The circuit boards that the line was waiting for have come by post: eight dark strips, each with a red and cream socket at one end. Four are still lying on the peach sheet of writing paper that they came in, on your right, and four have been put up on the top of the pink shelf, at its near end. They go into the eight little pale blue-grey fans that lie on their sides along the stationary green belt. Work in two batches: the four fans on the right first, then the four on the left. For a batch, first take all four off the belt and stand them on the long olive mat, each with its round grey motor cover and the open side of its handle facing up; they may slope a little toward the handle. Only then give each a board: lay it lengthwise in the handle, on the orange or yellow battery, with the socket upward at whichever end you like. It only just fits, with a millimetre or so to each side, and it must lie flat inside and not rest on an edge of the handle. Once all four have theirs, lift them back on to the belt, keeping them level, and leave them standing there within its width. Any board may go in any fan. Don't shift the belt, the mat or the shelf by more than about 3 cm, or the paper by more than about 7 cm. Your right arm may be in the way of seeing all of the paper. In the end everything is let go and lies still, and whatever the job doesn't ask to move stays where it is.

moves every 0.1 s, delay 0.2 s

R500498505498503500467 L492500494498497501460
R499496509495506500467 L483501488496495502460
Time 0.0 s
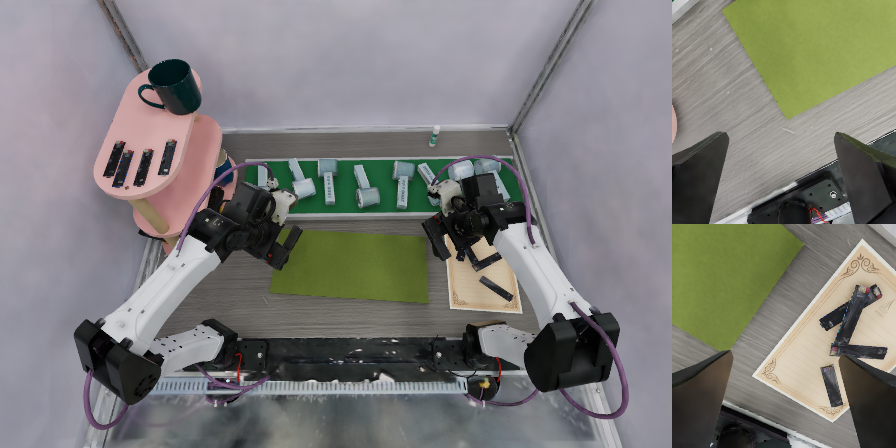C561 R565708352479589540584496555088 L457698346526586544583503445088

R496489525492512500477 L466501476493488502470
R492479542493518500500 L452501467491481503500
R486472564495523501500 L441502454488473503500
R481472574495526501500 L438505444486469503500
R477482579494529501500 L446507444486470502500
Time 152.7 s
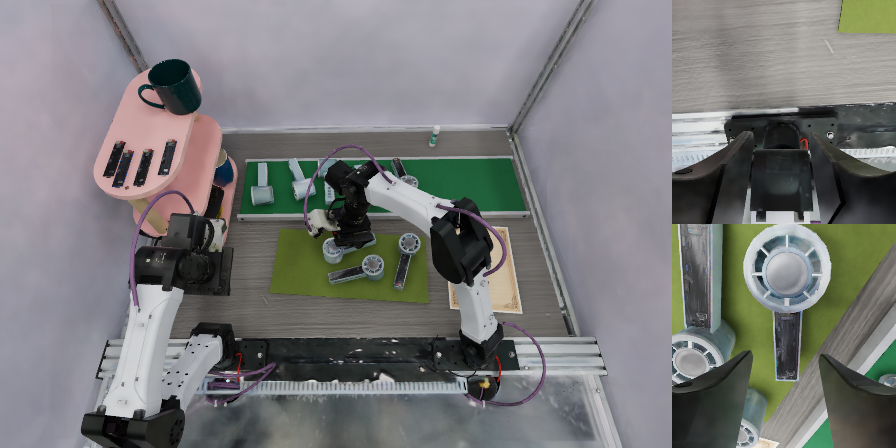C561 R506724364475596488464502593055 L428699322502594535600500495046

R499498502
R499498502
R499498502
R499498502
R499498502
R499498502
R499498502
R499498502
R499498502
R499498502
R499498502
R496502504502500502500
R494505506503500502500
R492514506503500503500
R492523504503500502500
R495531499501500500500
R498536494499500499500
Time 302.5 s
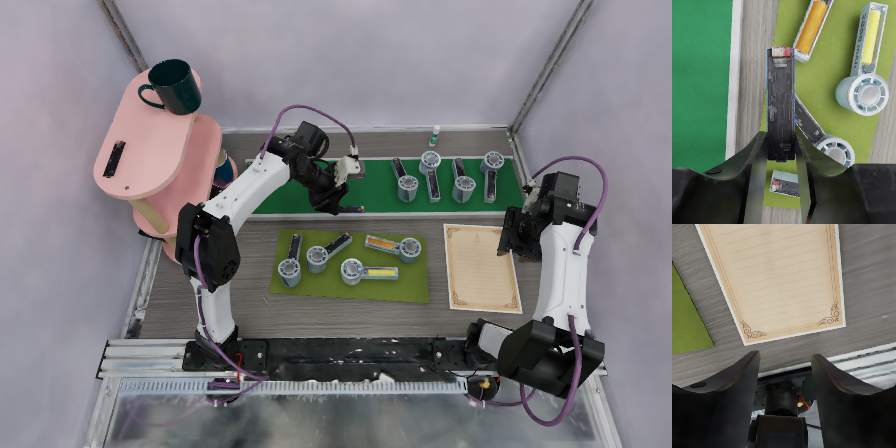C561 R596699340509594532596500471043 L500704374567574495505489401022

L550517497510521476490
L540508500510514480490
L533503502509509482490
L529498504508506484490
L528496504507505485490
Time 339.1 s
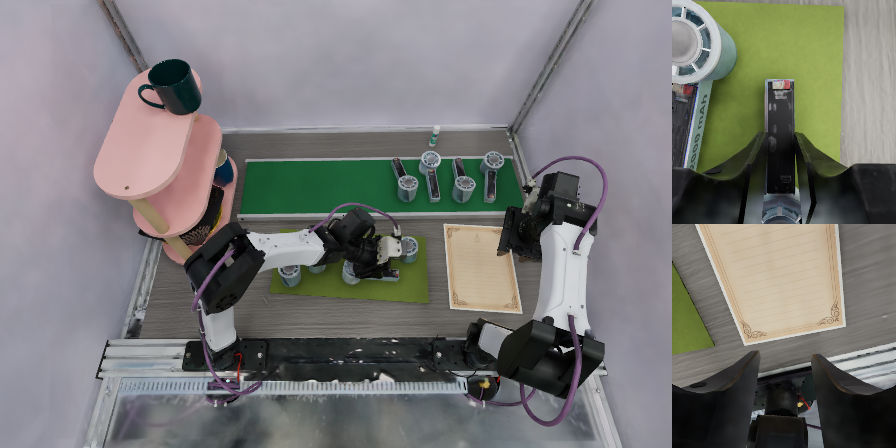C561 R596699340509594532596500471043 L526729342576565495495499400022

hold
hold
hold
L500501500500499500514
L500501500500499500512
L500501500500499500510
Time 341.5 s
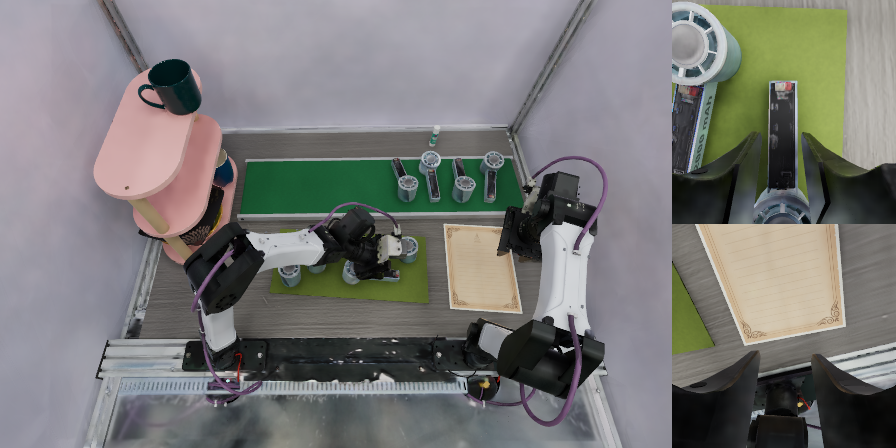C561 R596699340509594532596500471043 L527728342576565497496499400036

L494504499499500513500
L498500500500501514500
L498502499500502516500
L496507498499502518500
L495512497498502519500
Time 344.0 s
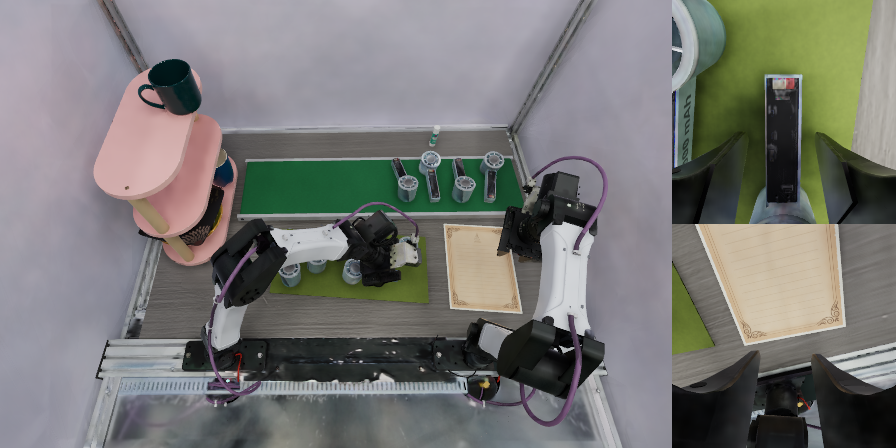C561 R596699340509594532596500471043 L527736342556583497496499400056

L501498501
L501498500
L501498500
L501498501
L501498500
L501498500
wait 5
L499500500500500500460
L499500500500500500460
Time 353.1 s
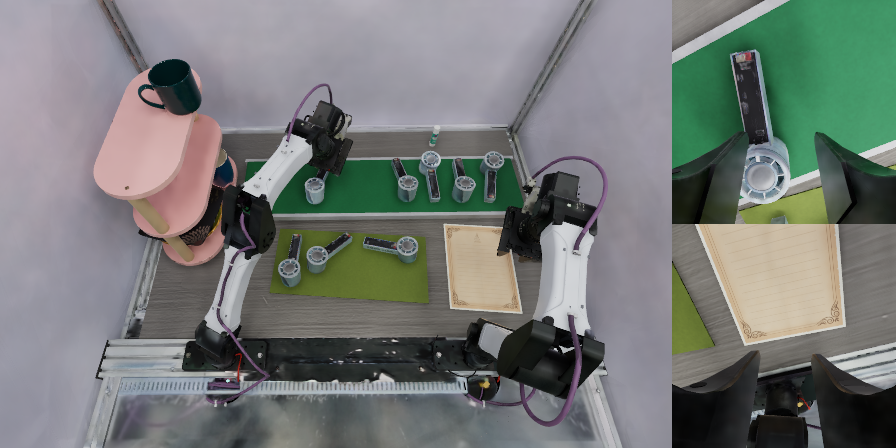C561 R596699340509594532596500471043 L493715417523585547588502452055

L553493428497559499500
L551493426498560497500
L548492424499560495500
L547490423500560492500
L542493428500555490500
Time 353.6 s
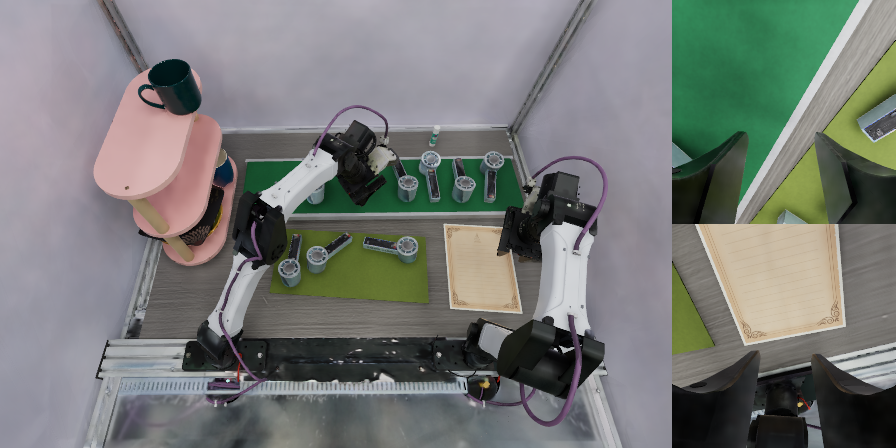C561 R596699340509594532596500471043 L512718396542588523547501412055

L536497432500550490500
L526502445500539491500
L519504457500529491500
L511502472499519492500
L506498481499512493500
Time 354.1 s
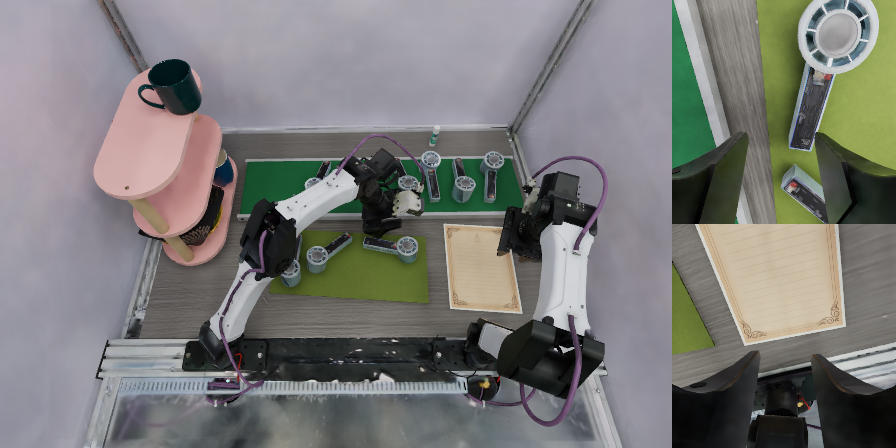C561 R596699340509594532596500471043 L528724370550586491484499401055

L505490489499508493500
L504486491499506494500
L504483492499505494500
L504483492498504495500
L503483491498504495500
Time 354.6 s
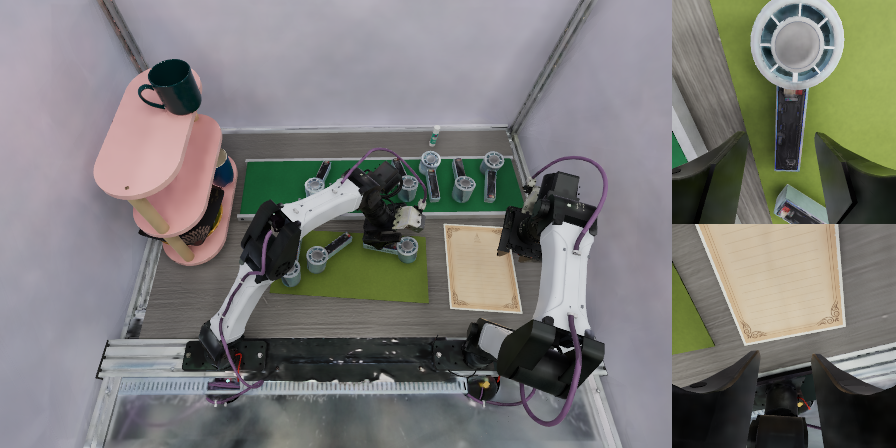C561 R596699340509594532596500471043 L529728365550585485474499403055

L503483491498504495500
L502484492498503495500
L501488493498502497500
L499496494
L497504496
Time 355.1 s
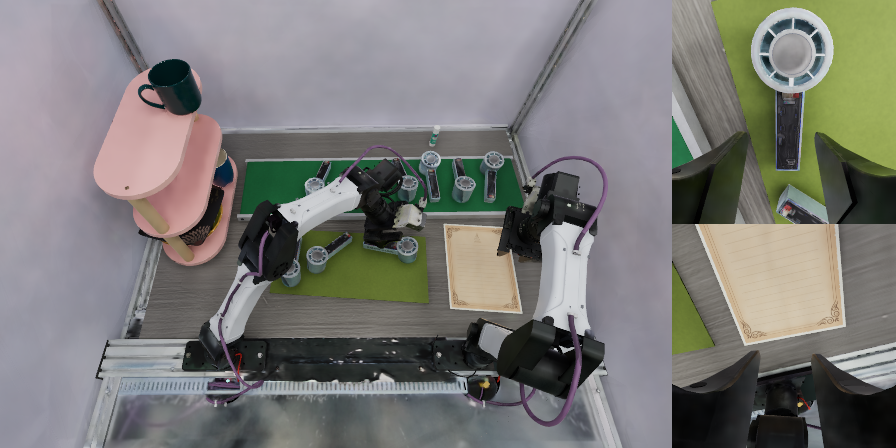C561 R596699340509594532596500471043 L530724364554583484471501404055

L496508497498500503500
L497507499
L498507500
L499507501
L500506501
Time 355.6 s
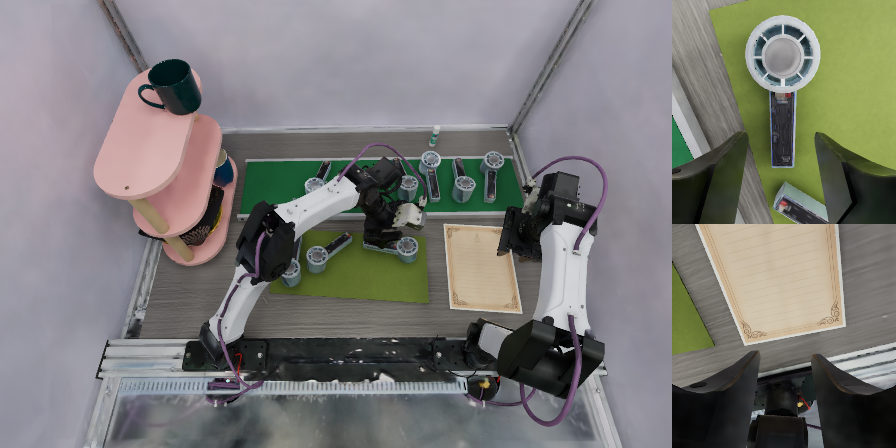C561 R596699340509594532596500471043 L530722363554582483470499405055

L500506501
L500506501
L500506501
L500506502
L500505502
L500502502
L500499502
L500497502
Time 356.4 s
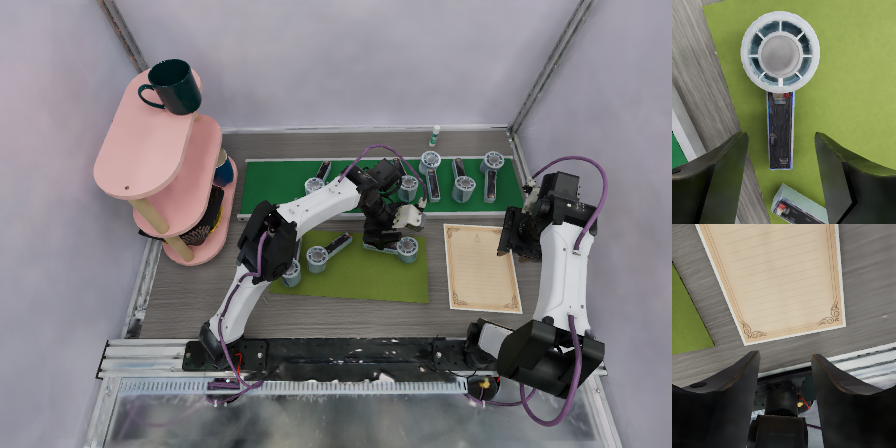C561 R596699340509594532596500471043 L530724363553583481470498405055

L500497502
L500497502
L503500503502500499500
L506503504502500498500
L508512503502500497500
L510520503502500497500
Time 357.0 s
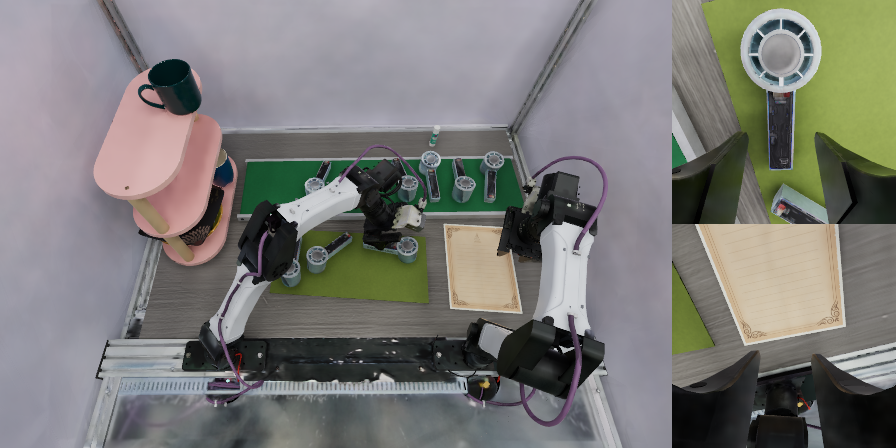C561 R596699340509594532596500471043 L529725363553583482471498404055

L509528500501500499500
L507532497500501500500
L506527495499501501500
L504521494
L503513497
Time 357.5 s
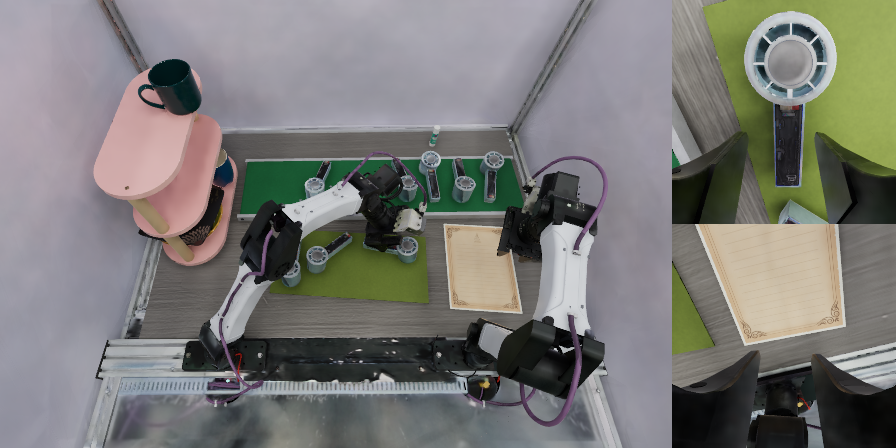C561 R596699340509594532596500471043 L531731363554582483470500405055

L502509498
L501507498
L501507498
L500507497
L500507497
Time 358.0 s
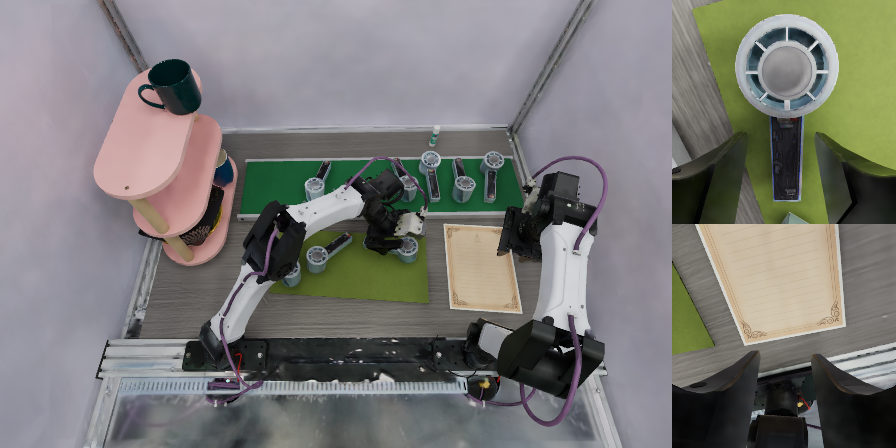C561 R596699340509594532596500471043 L532733363554582483469500405055

L500506497
L500504498
hold
hold
hold
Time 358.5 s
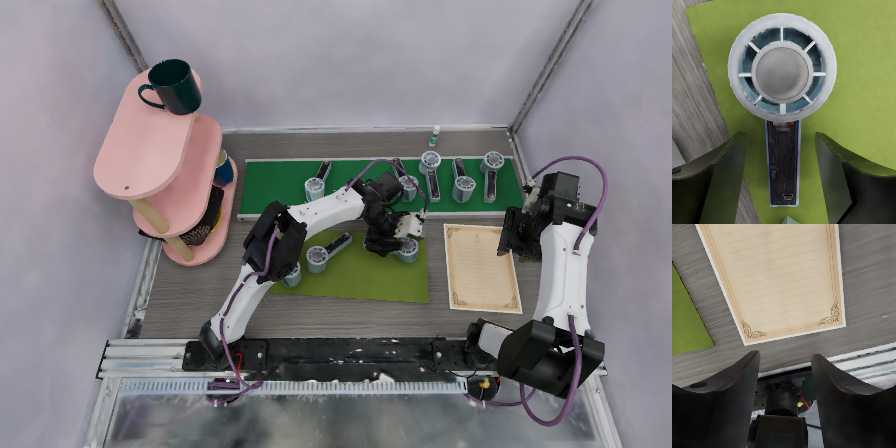C561 R596699340509594532596500471043 L532734362554583482469499405055

hold
hold
L500500500500500500460
L500500500500500500460
L500500500500500500471
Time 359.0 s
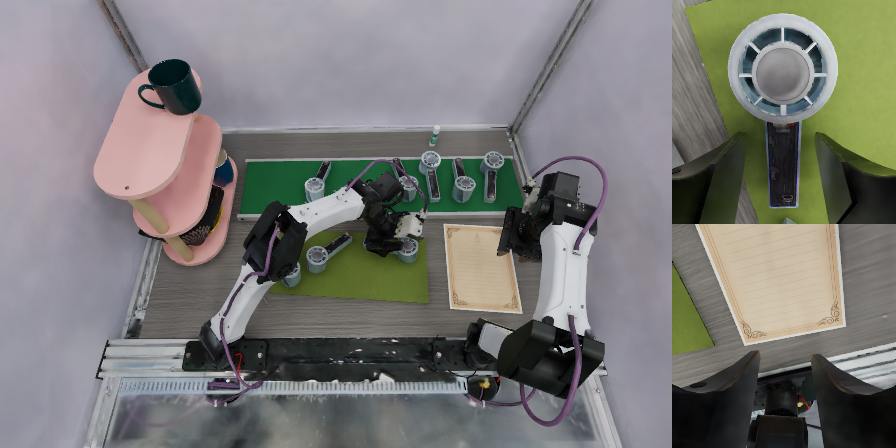C561 R596699340509594532596500471043 L532735362554582482470499405050

L500500501500500500487
L500500501500500500487
L500500500500500500487
L498495499499500501490
L495491497498500502490
L495477495498500503490
L494463493498499503490
L497448500500494501490
L500437507503489498490
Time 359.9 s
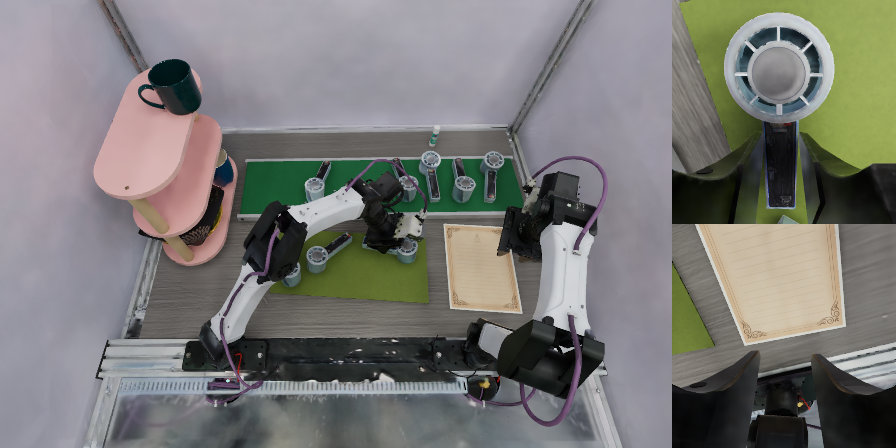C561 R596699340509594532596500471043 L532735362552583482470498405029

L496438520504479496490
L491438532506471495490
L480448548506460495490
L471457563507452495490
L463469574507445495490
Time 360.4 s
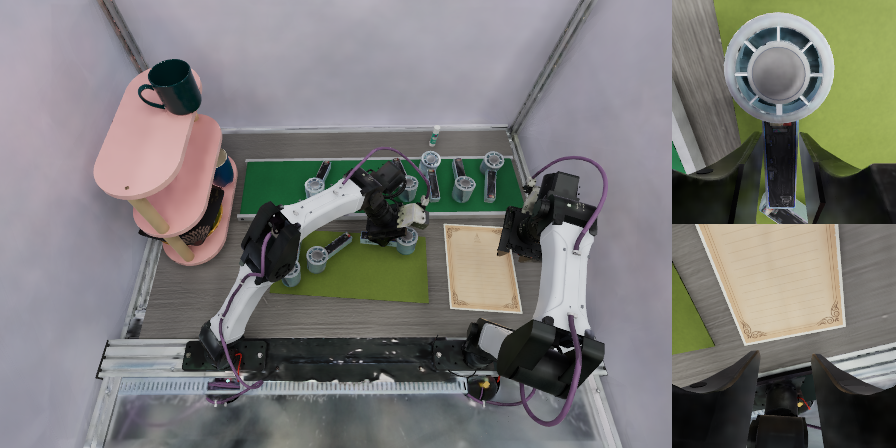C561 R596699340509594532596500471043 L530725365550586489487495401029

L459478576506443497490
L461481574506442497490
L463481573507442497490
L468483573507445496490
L471485575508447496490
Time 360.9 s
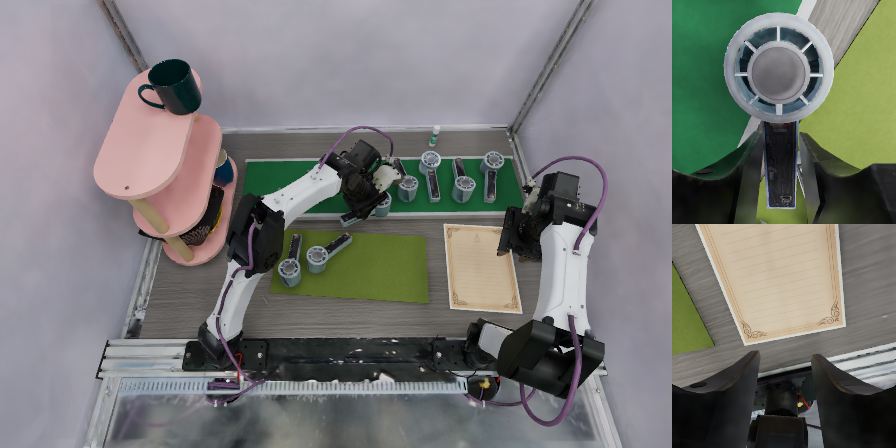C561 R596699340509594532596500471043 L514724388542588522549498413029

L475487568509455495490
L478488557508462495490
L484488540508473496490
L491488531508482496490
L495490520507489497490
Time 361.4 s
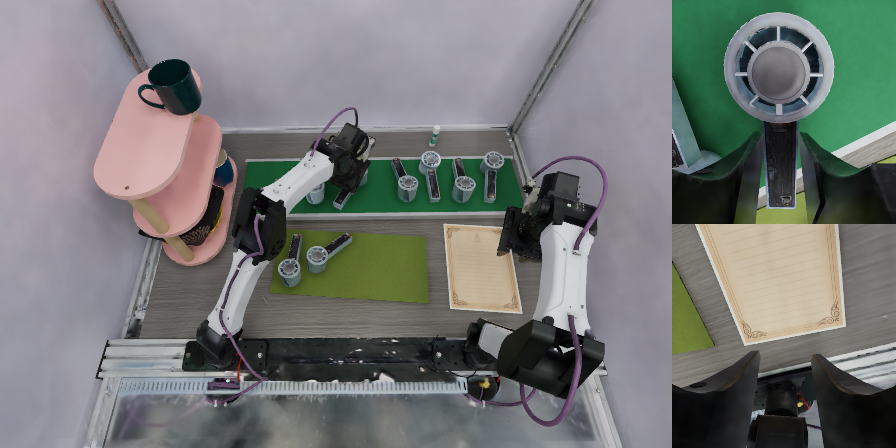C561 R596699340509594532596500471043 L505726409526587543585500448029

L498492517507494497490
L498491516507496497490
L497493514506496498490
L496491513506497498490
L496491513506497498490
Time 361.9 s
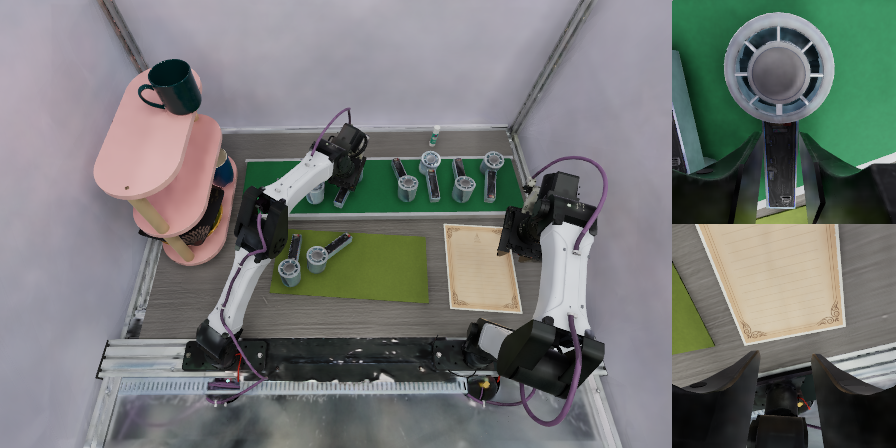C561 R596699340509594532596500471043 L504729413521586546591499459029

L496491513506497499490
L496491513506497499490
L496490513506497499490
L496491513506497499490
L496491513506497499490
L496491513506497499490
L495489512505497499490
L494488512504497500490
L496488514504497500490
L497488517505497499490
L498487519505497499490
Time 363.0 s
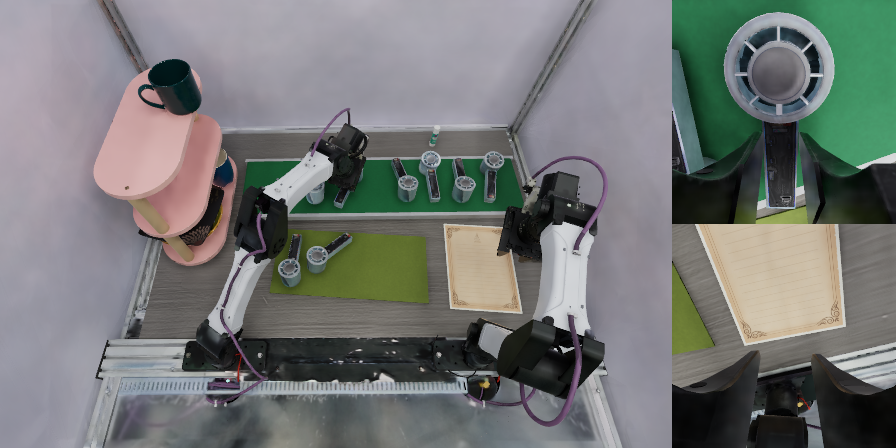C561 R596699340509594532596500471043 L504729413521586547592499460029

L498486518506498499490
L498485517505498499490
L497486513505498499490
L497486512505498499490
L496486510504498500490
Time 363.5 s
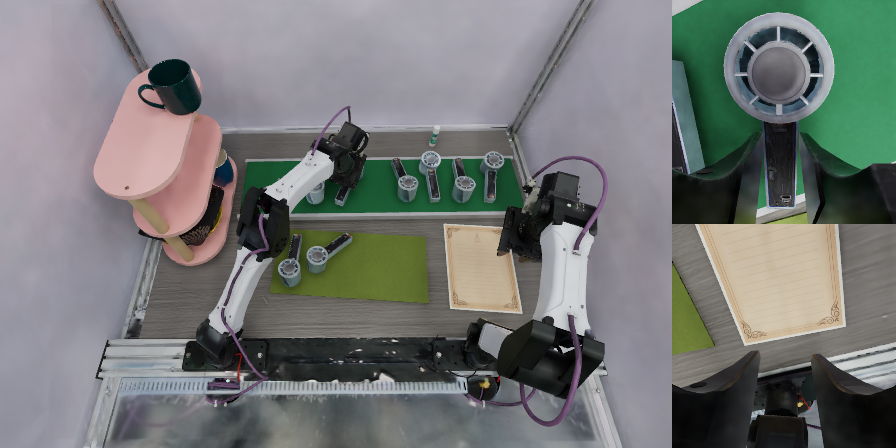C561 R596699340509594532596500471043 L504729415521585548592499461029

L497486510504498500490
L497486510504498499490
L497486508504499499490
L498489505503499500490
L500490503
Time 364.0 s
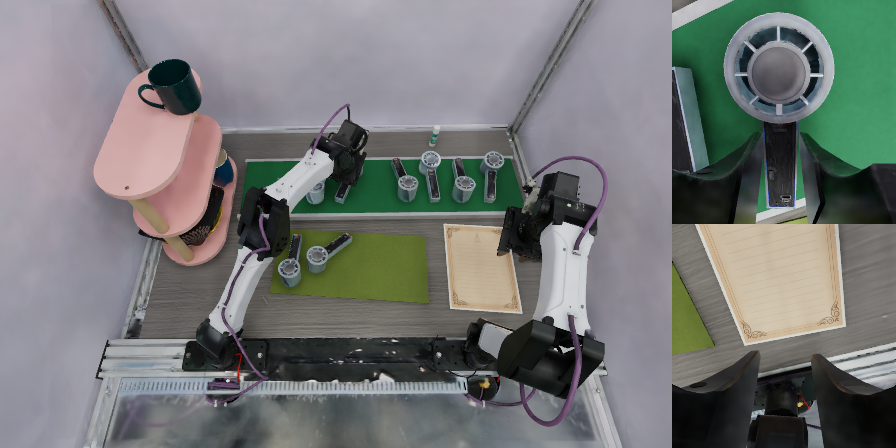C561 R596699340509594532596500471043 L504728417521585549592500461029

L502490502
L503492501
L503494500
L502495499
L502496498
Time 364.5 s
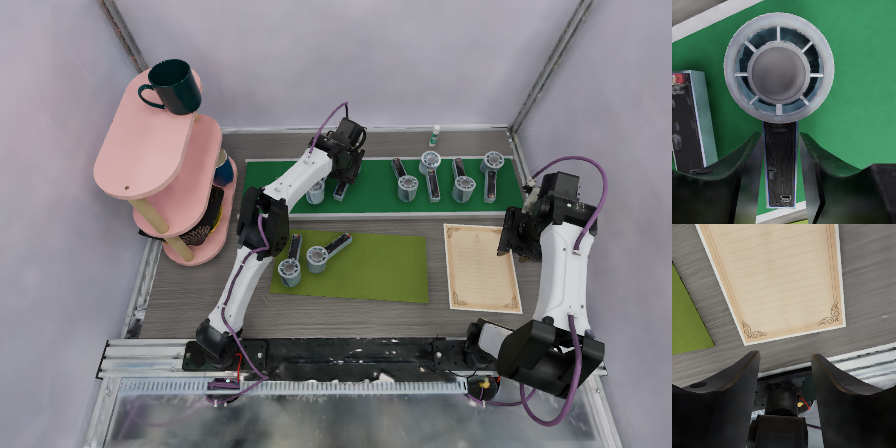C561 R596699340509594532596500471043 L503727418520584551593501463029

L501497498
L501497498
L500497499
L500497499
L500497499
L500497499
L500497499
L500497499
L500497499
L500498499
L500498500
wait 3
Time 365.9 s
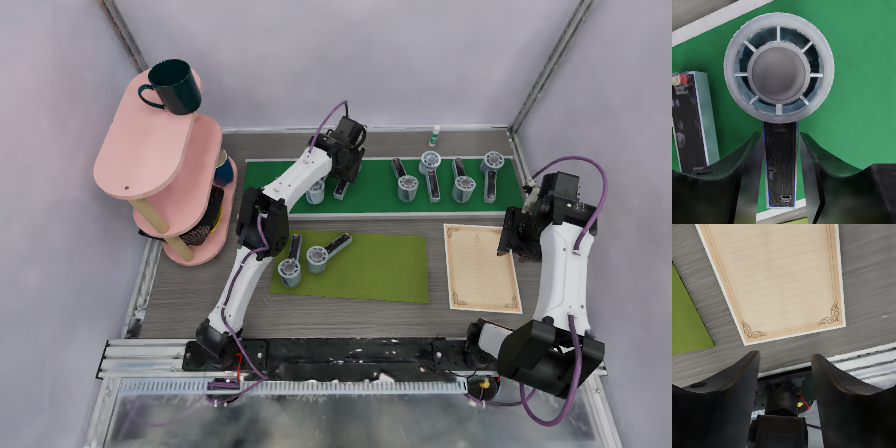C561 R596699340509594532596500471043 L503725418520583552593501463029

hold
L500502501
L501504501
L501506501
L501509501
L500511501
L500514501
L501512501500500500515
L502508502501500499515
L502502503502500499514
L500502500
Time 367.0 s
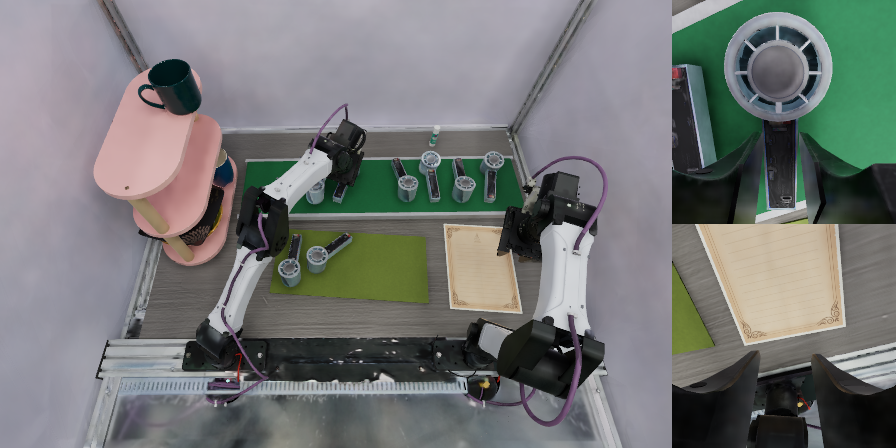C561 R596699340509594532596500471043 L502728417519584550593501463036

L498498496499500501500
L496495493
L494484489497500502500
L492474484497500502500
L493459478
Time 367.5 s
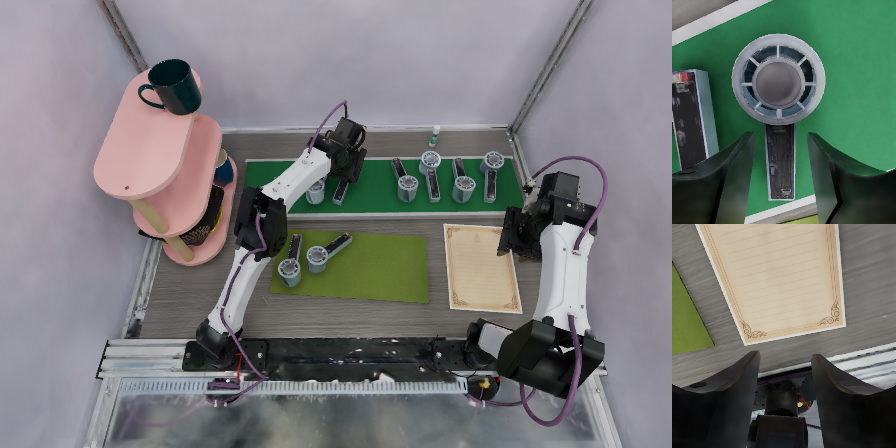C561 R596699340509594532596500471043 L503725418521583552593500463043

L496449474499500501500
L501447465500504499512
L505454456500507499512
L504478443498514500509
L504501436496519502500
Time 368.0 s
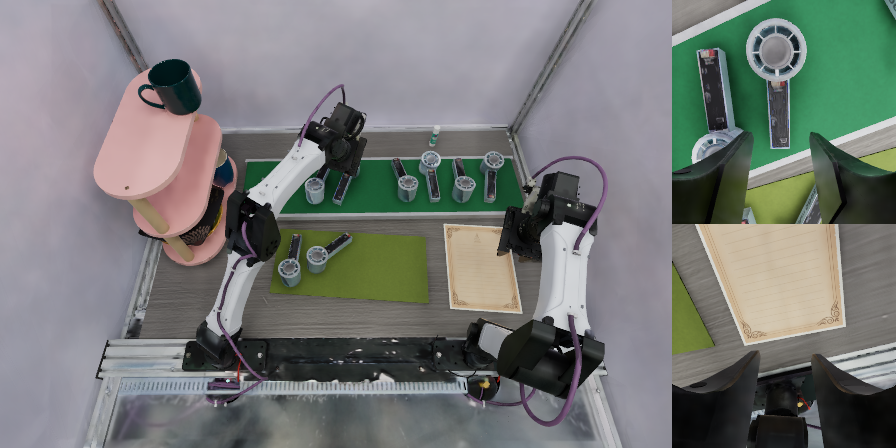C561 R596699340509594532596500471043 L502704411523581554592500461051

L500530429494523504500
L500542429494526504500
L497553434494525503500
L495556440495523502500
L496555455496518501500
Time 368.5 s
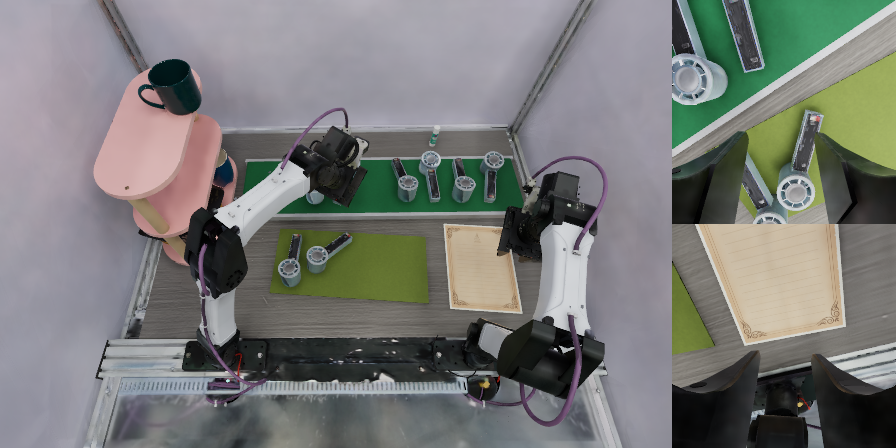C561 R596699340509594532596500471043 L498701386529583547584502445055

L497554465496514501500
L501543480496510500500
L503535488496507500500
L505523494497505499500
L506517496497503499500
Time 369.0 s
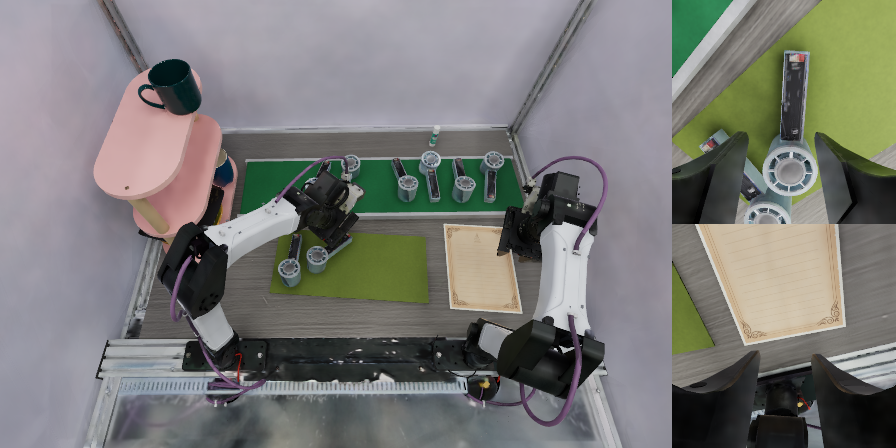C561 R596699340509594532596500471043 L492719366532588536571502430055

L505516495496503500500
L504516494496503500500
L503516493496503501500
L503516493496503501500
L502516493495502501500
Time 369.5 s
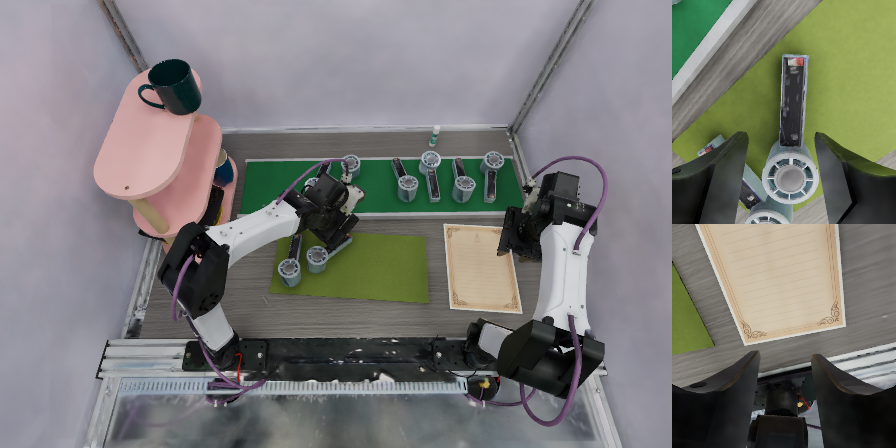C561 R596699340509594532596500471043 L493720366534587537570502429055

L501514495496502501500
L500512497497501501500
L499509498
L499504499
hold
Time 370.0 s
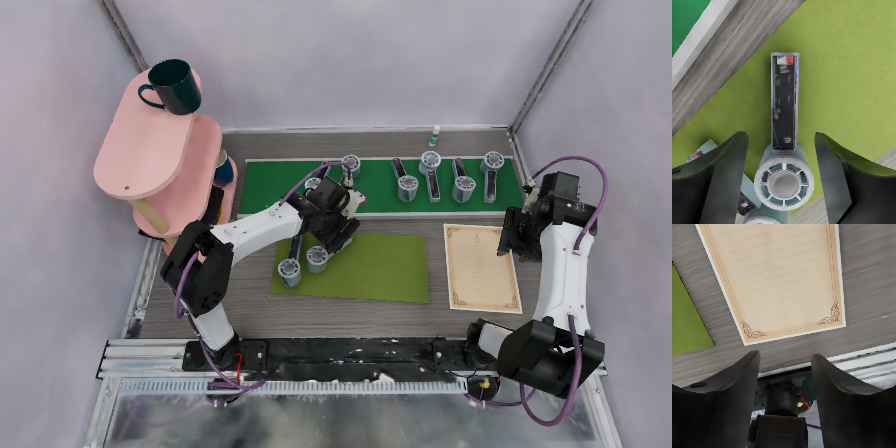C561 R596699340509594532596500471043 L494724364535588533568500427055

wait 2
L502503503
L504506505501500499500
L506514507
L507521507
L506525505
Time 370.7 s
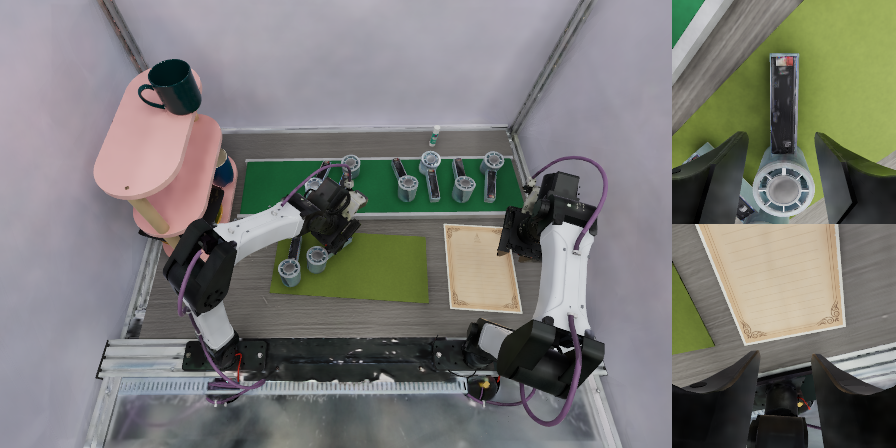C561 R596699340509594532596500471043 L494725365535588533568500427055

L504527502500501500500
L503519501
L503512501501501500500
L504504501
L504501501
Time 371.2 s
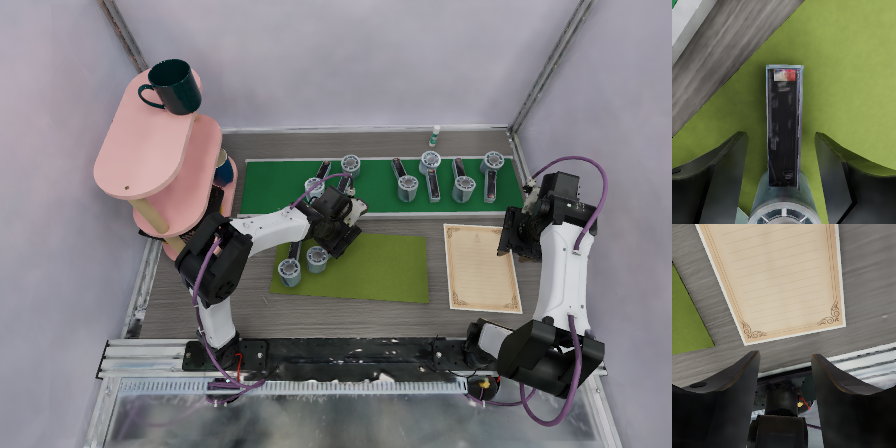C561 R596699340509594532596500471043 L495735365534589531568500427055

L502500501
hold
hold
hold
L500500500500500500460
L500500500500500500460
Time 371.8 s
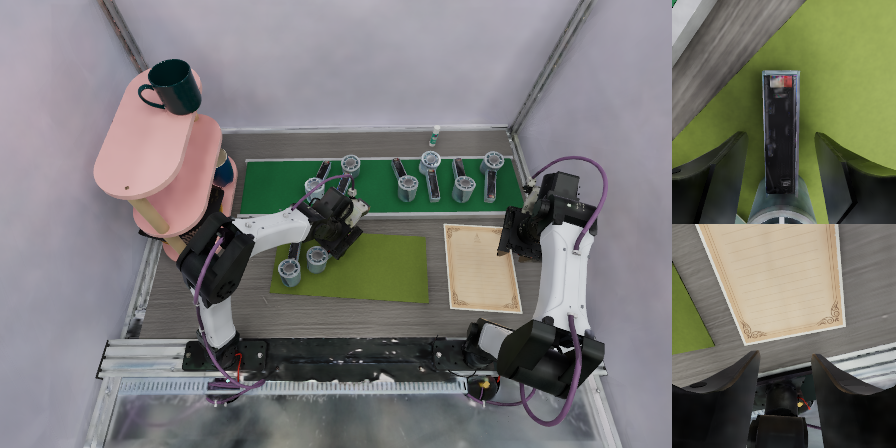C561 R596699340509594532596500471043 L496736365535588532567500426055

L500500500500500500471
L500500500500500500487
L500500500500500500487
L500500500500500500487
L498495498499500501490
L495491496498500502490
L491479498497498503490
L487467500497495504490
L479451512497490503490
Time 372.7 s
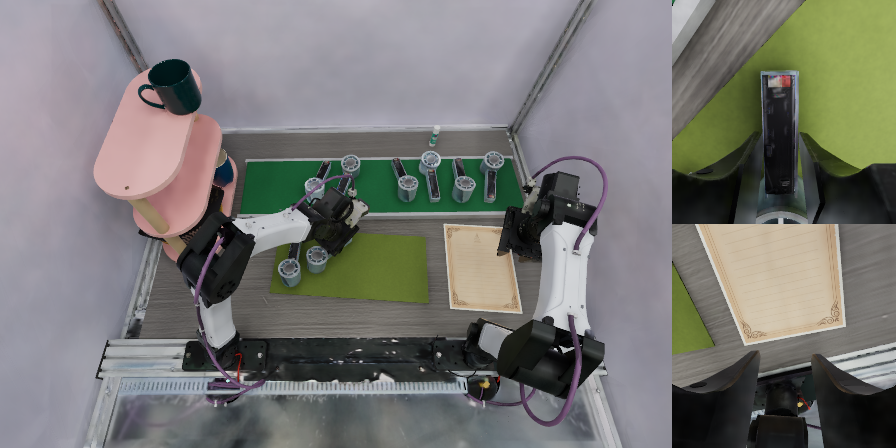C561 R596699340509594532596500471043 L496736365535588531567500426029

L473438524500484501490
L460431538501477500490
L450430545501471501490
L444433546500468502490
L441437545498467503490
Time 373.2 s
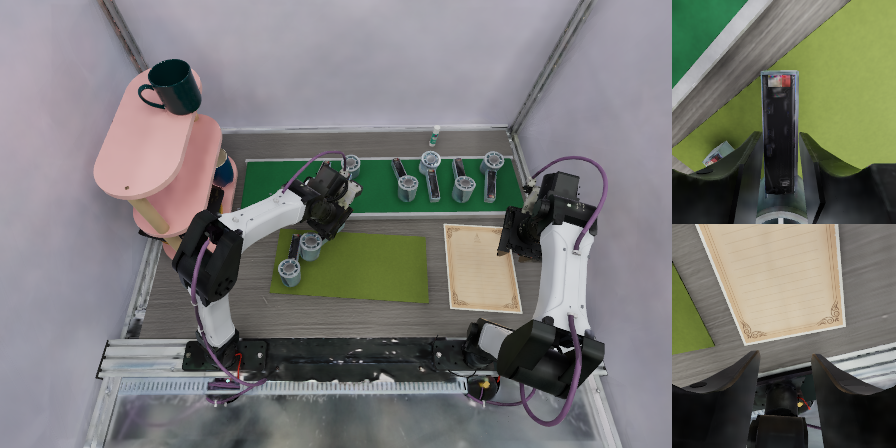C561 R596699340509594532596500471043 L490722373529590532576499435029

L444449545498469502490
L447461546497471502490
L456480545498476501490
L465491546499480501490
L476512544500486501490
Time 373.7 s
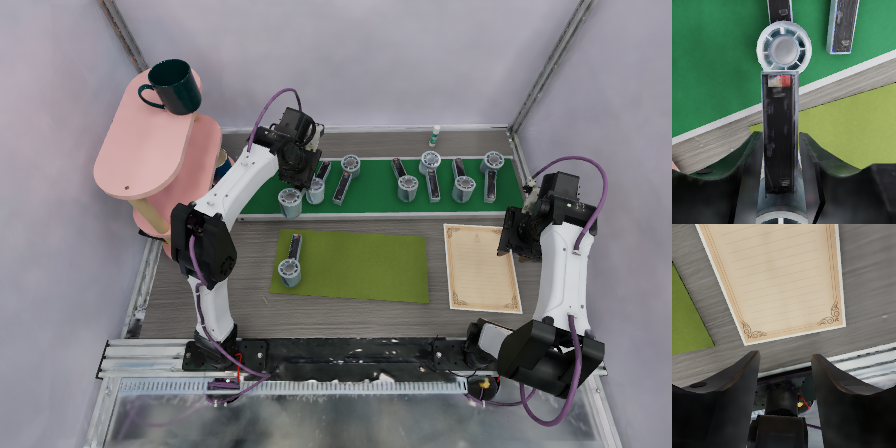C561 R596699340509594532596500471043 L472701397517588545594499465029

L484527543500491501490
L488537542500494501490
L491538546502495500490
L493529546505496499490
L494520542507497498490
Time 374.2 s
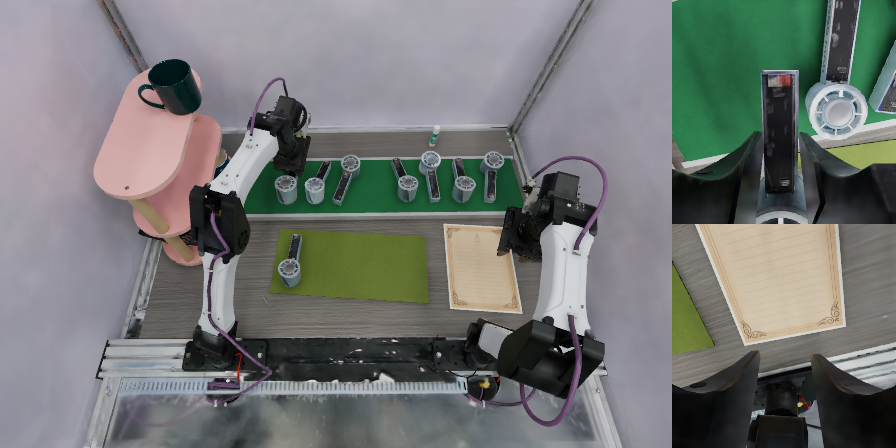C561 R596699340509594532596500471043 L466713413510590542597500477029

L495510532508498498490
L496504526508498498490
L496500518507498499490
L495502512505498499490
L493504506503499500490
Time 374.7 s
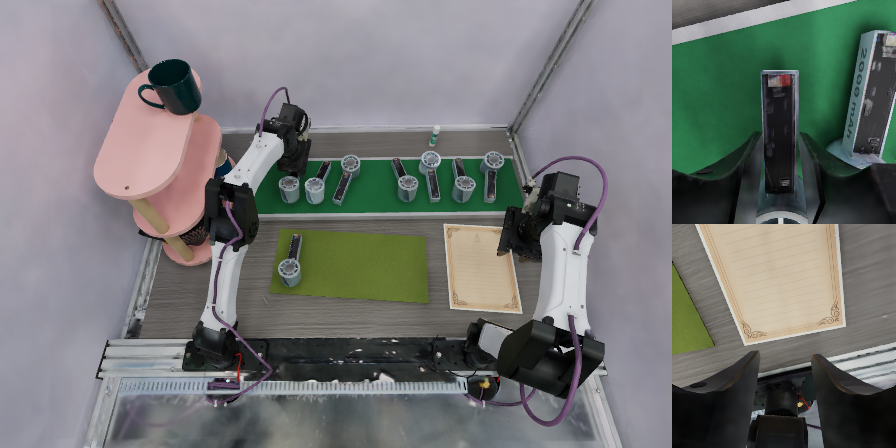C561 R596699340509594532596500471043 L465726423509590543598500479029

L492505503
L493499504
L493493506503498500490
L494491506503498499490
L493491506503498499490
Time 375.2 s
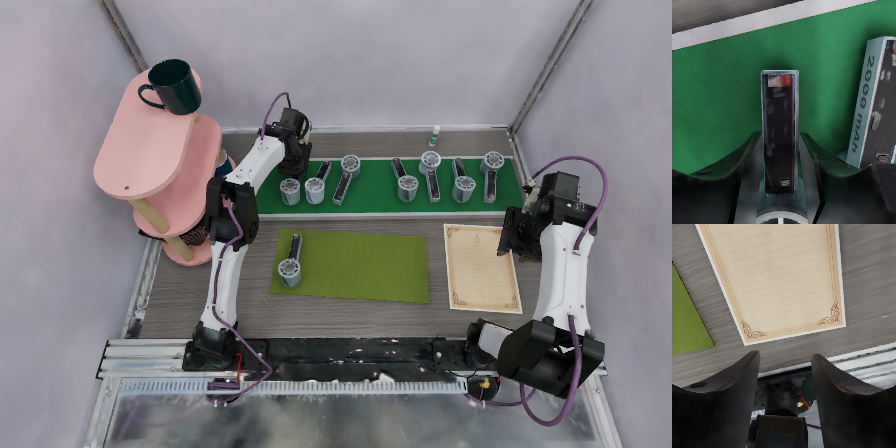C561 R596699340509594532596500471043 L465729424509589544598500479029

L493491505502498499490
L493491505502498500490
L494492504
L497492503
L500492502
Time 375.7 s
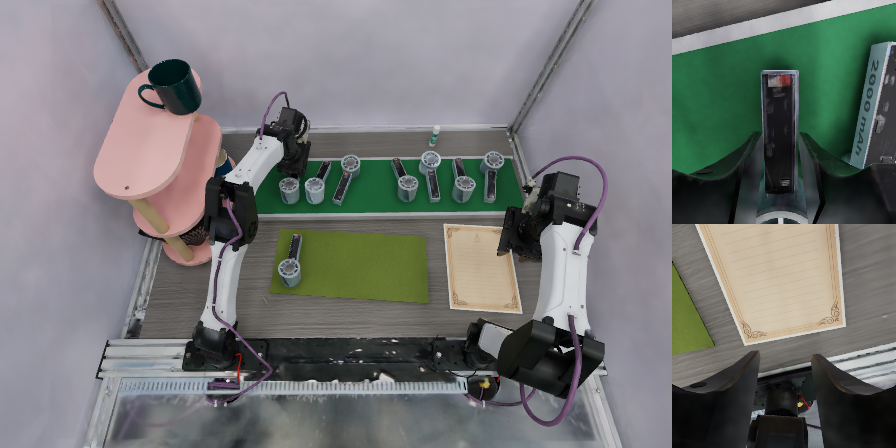C561 R596699340509594532596500471043 L464729425509589545598500480029

L501492502
L501492502
L501492501
L501494500
L500496499
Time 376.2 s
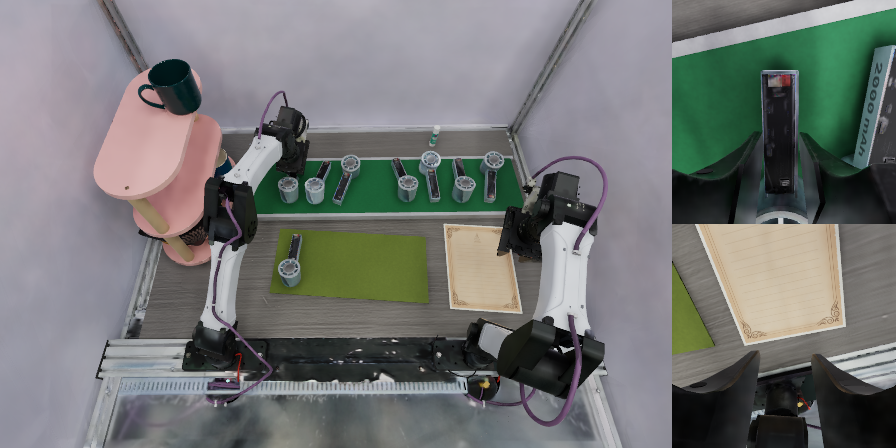C561 R596699340509594532596500471043 L464729425509589545598500480029

L500497499
L500497499
L500497499
L500497499
L500497500
L501497500
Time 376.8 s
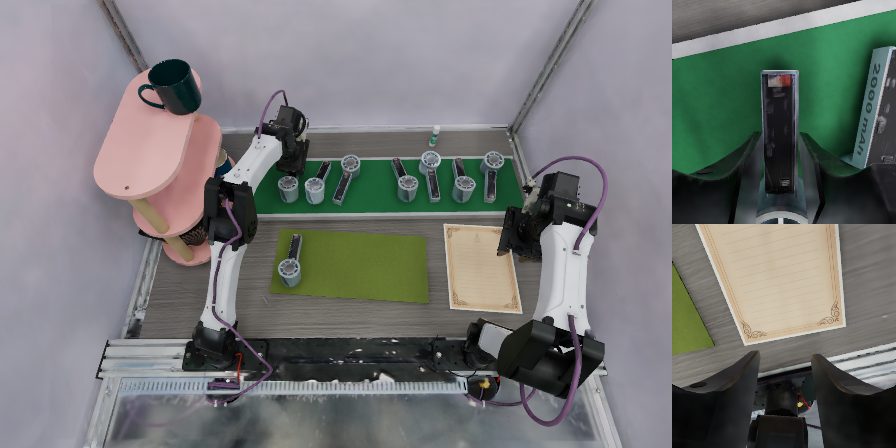C561 R596699340509594532596500471043 L464728426509589545598500480029

L501497500
L501497500
L500497500
L500497500
L500497500
L500498500
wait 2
L500502500
L500502500
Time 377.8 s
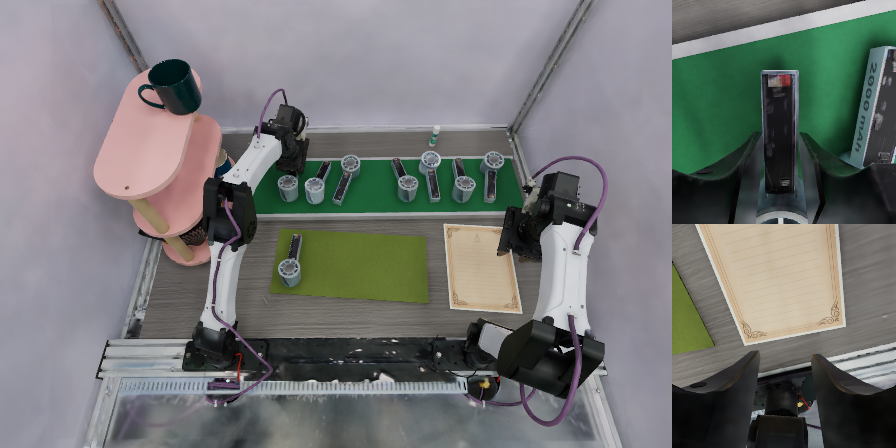C561 R596699340509594532596500471043 L464727426509588546598500480029

L500504500
L500505501
L500507501
L500509501
L500511501
L500513501
L500513500499500500515
L500513499499500500515
L499509498498500501514
L499506496
L498499492497500501500
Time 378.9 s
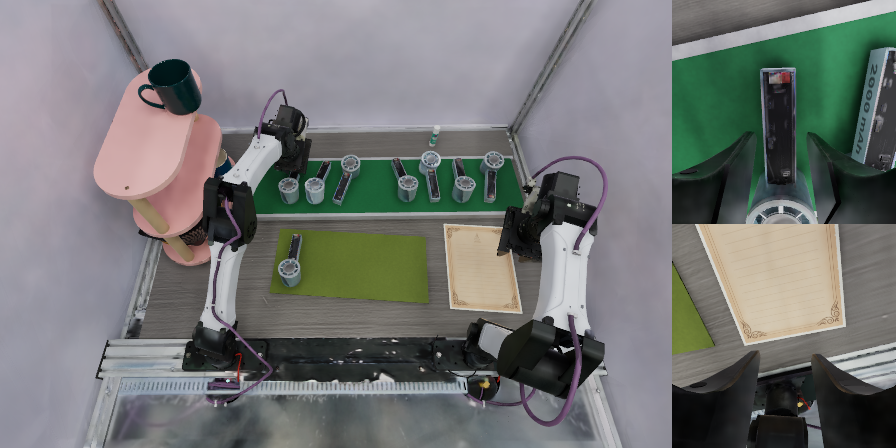C561 R596699340509594532596500471043 L464727426509588546598500480042

L497492489496500501500
L497477486497499501500
L498464485499498501500
L504456477501497500512
L507452469501496499512
